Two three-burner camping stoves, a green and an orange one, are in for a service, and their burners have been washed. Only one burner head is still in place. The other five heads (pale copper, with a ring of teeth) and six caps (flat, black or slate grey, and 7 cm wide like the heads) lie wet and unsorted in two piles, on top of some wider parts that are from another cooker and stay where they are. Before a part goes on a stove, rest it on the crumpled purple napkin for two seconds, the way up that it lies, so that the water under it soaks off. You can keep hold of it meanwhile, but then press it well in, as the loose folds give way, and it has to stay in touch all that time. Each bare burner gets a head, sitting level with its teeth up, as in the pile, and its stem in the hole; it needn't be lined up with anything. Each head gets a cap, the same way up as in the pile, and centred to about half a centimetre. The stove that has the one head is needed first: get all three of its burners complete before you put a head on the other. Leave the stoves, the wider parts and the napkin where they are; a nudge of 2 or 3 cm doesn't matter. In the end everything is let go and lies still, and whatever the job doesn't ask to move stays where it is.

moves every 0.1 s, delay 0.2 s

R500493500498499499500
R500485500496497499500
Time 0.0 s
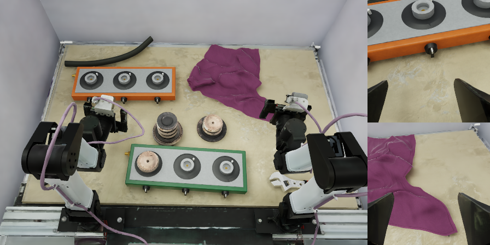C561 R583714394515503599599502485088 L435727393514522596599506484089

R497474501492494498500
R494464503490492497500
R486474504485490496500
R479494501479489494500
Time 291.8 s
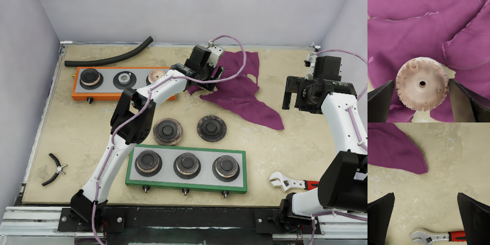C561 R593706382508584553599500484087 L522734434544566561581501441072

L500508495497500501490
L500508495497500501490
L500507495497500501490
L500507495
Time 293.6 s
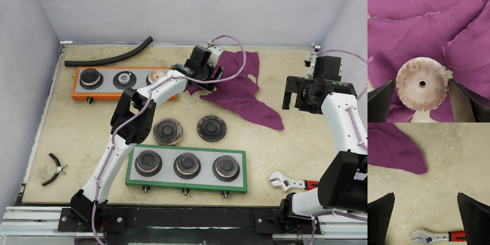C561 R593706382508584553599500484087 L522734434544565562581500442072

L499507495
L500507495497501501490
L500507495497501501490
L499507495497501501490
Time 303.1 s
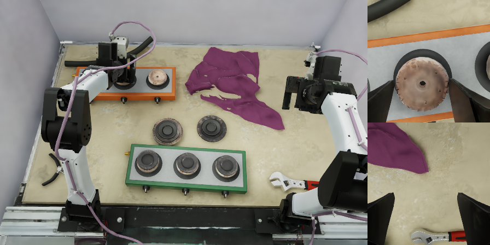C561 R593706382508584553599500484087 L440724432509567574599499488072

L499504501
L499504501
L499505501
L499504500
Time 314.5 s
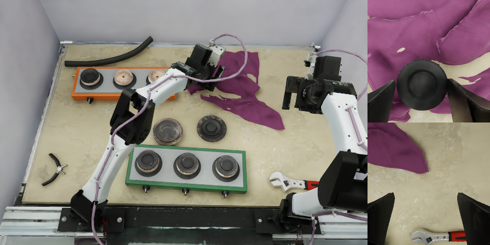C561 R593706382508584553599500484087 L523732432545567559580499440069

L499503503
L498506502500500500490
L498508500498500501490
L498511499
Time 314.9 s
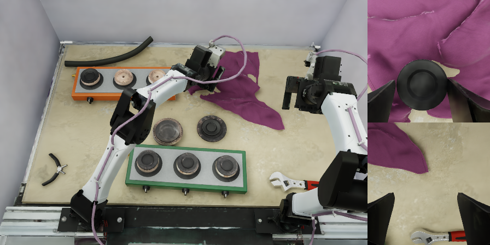C561 R593706382508584553599500484087 L523733433545566561580500441069

L497513498497500501490
L497513498497500501490
L497512498497500501490
L497512498497500501490
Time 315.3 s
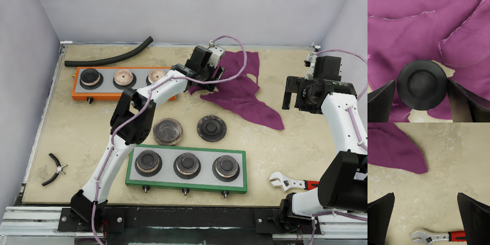C561 R593706382508584553599500484087 L523734433545566561581500441069

L497512498497500501490
L497512498497500501490
L497512498497500502490
L497512498497500502490
L497511498497500502490
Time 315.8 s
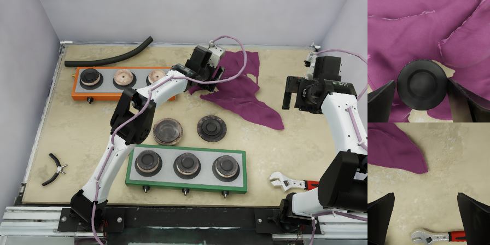C561 R593706382508584553599500484087 L523734433545566561581500441069

L497510498497500501490
L498510497497500502490
L499509496
L499509496
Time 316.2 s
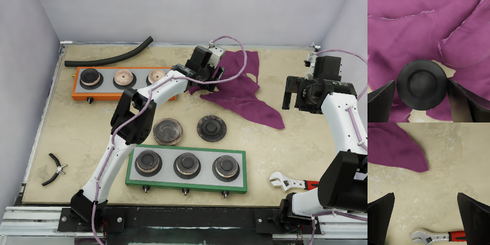C561 R593706382508584553599500484087 L523734433545566561581500441069

L498509496
L497509497
L497509496
L497509497
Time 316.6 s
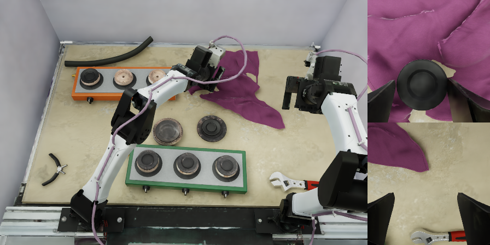C561 R593706382508584553599500484087 L523734433544566561581500441069

L498509496
L498509496
L498508496
L497508497
L497509497
L497508496
L498508496
L498508496
L498508496
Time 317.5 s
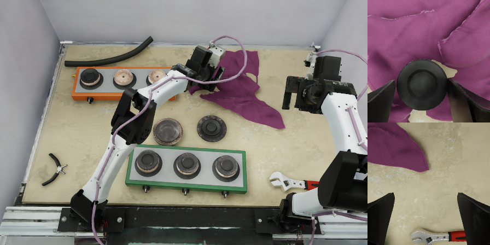C561 R593706382508584553599500484087 L523734433544566561581500441069

L498508496
L498508496
L497508496
L497509497
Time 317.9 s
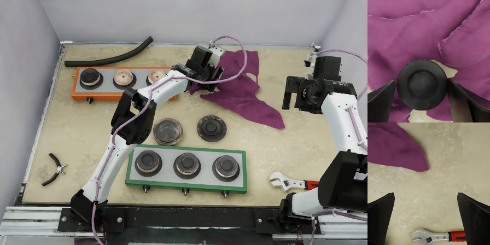C561 R593706382508584553599500484087 L523734433544566561581500441069

L497509496
L498508496
L498508496
L498509496
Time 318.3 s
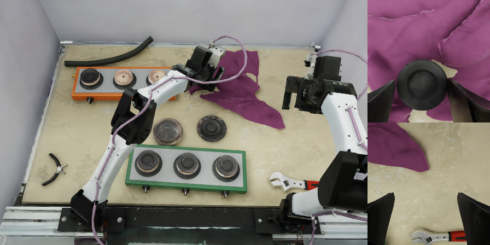C561 R593706382508584553599500484087 L523734433544566561581500441069

L498508496
L498508496
L497508497
L497508497
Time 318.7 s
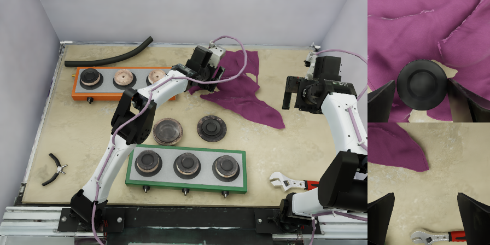C561 R593706382508584553599500484087 L523734433544566561581500441069

L497508496
L505494505503501497490
L511481513508500494490
L516462520513500490490
L521444527518501486490
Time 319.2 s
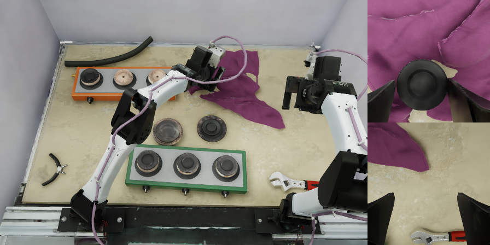C561 R593706382508584553599500484087 L523734433544566561581500441069

L519432527520500485490
L518422525521501485490
L516424520518501487490
L514427518517501488490
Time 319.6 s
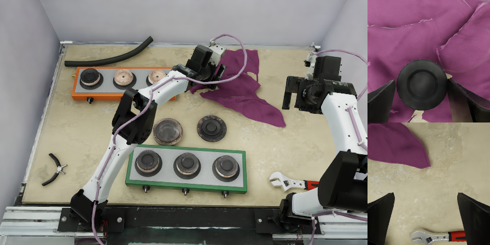C561 R593706382508584553599500484087 L525733436547561564581500441069

L512429516516501489490
L512430516516501489490
L512431516516500489490
L510423513515501489490
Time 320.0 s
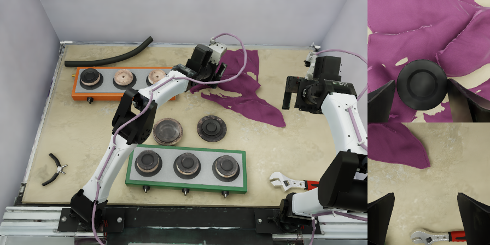C561 R593706382508584553599500484087 L526731437548559565581500441069

L509426512514500490490
L505423508513500491490
L504429506512500492490
L497430505511499493490
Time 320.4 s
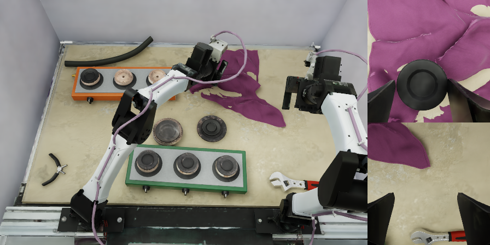C561 R593706382508584553599500484087 L527728438549556567581499441069

L490433504509498494490
L476438501509496493490
L463444498509495493490
L452451498508493494490
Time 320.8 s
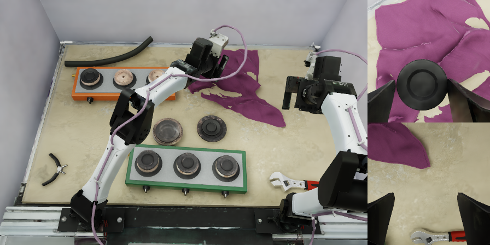C561 R593706382508584553599500484087 L527720438551552569581499441069

L451448503510492493490
L454447505511491493490
L457448502510491493490
L458450500510491494490
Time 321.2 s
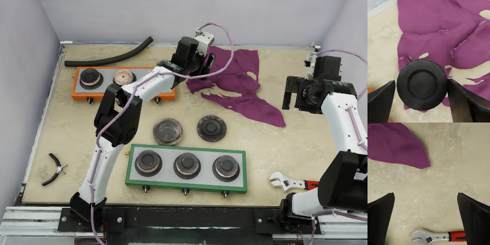C561 R593706382508584553599500484087 L513717436546552571584499446069

L456453500510491495490
L453458499509490495490
L451461500509489496490
L450465500509488496490
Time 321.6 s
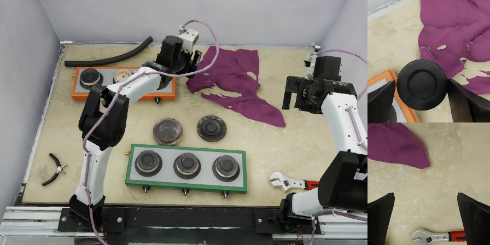C561 R593706382508584553599500484087 L501713435542551575588497453069

L451467499509488497490
L451469498508488497490
L451469499508489498490
L450470499502489500490
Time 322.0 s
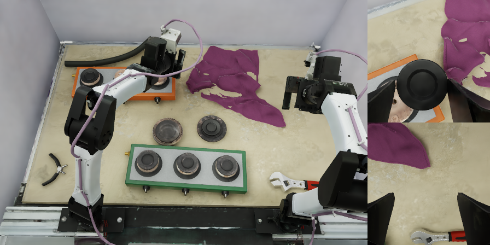C561 R593706382508584553599500484087 L486712434535550579592497461069

L450472499496489502490
L449475496492489504490
L450476494490490504490
L450477492491490504490
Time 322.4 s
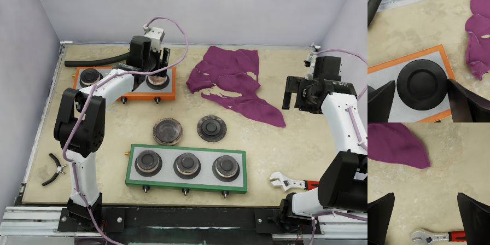C561 R593706382508584553599500484087 L472711434526554580596497471069

L449480490491491504490
L449482489492492504490
L450481489493493503490
L455484495499495502490
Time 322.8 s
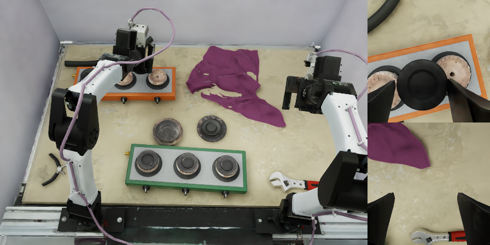C561 R593706382508584553599500484087 L457711433516565574598497481069

L461486501505496502490
L476494502507499502490
L488500500507501502490
L496501500507503502490
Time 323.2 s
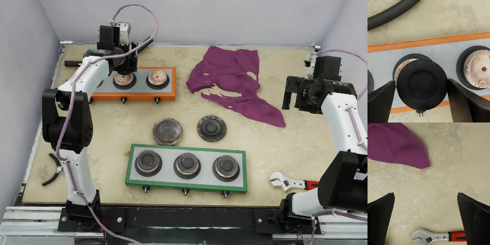C561 R593706382508584553599500484087 L443712433509569572599498490069

L498496501506503501490
L498493501506503501490
L498493500505502502490
L497496498503502502490
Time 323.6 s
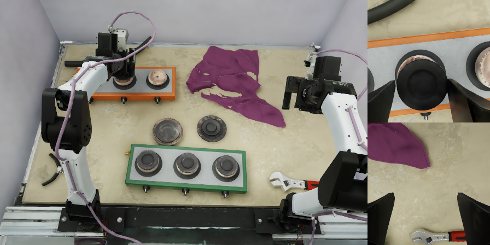C561 R593706382508584553599500484087 L442717432509570571599498490069

L496497497502502502490
L496497497502502502490
L496500496501502502490
L495499496
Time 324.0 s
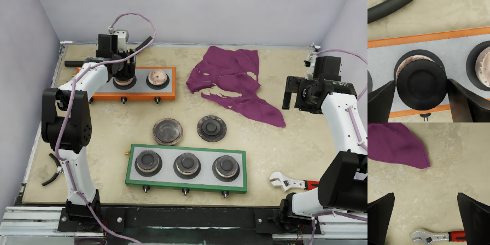C561 R593706382508584553599500484087 L442718432509570571599498490069

L495497497502501502490
L495496498502501502490
L495496498502501502490
L495495499503501502490
